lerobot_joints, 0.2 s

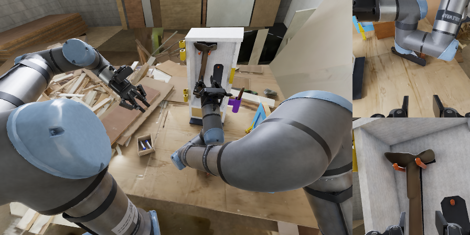R joints -42 -131 -101 70 52 -3, 685 5 333, 96 13 24, 17 -97 -14, 42. L joints -62 -102 -83 -121 60 145, 499 267 302, -22 -68 -70, -95 30 0, 35. Camera 73 6 734, 65 19 -74, 17 -98 -10
{"right_j1.pos": -42.0, "right_j2.pos": -131.0, "right_j3.pos": -100.9, "right_j4.pos": 70.1, "right_j5.pos": 51.5, "right_j6.pos": -3.2, "right_grip.pos": 48, "left_j1.pos": -62.2, "left_j2.pos": -101.7, "left_j3.pos": -82.5, "left_j4.pos": -121.3, "left_j5.pos": 60.2, "left_j6.pos": 144.8, "left_grip.pos": 40}

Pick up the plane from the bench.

{"right_j1.pos": -42.1, "right_j2.pos": -105.9, "right_j3.pos": -118.6, "right_j4.pos": 35.3, "right_j5.pos": 53.6, "right_j6.pos": 10.5, "right_grip.pos": 48, "left_j1.pos": -62.2, "left_j2.pos": -101.7, "left_j3.pos": -82.5, "left_j4.pos": -121.3, "left_j5.pos": 60.2, "left_j6.pos": 144.8, "left_grip.pos": 40}
